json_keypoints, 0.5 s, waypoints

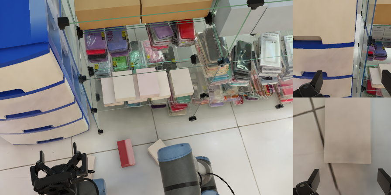R 197 233 66, 27 -6 -96, -26 -97 -1, 87. L 217 184 699, 94 10 -33, 10 -99 0, 88. Camera -3 -5 1527, 38 -10 -92, -16 -99 4
{"right": {"points": [165.5, 240.6, 181.8, 211.2, 285.0, 66.9, 183.7, 181.1, 66.0]}, "left": {"points": [103.9, 172.7, 737.9, 222.1, 130.6, 698.6, 211.2, 237.7, 698.7]}}

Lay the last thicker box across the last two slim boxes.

{"right": {"points": [151.1, 246.3, 157.6, 197.5, 288.9, 42.2, 168.7, 185.3, 42.5]}, "left": {"points": [103.9, 172.7, 738.2, 222.1, 130.6, 698.8, 211.3, 237.7, 699.0]}}
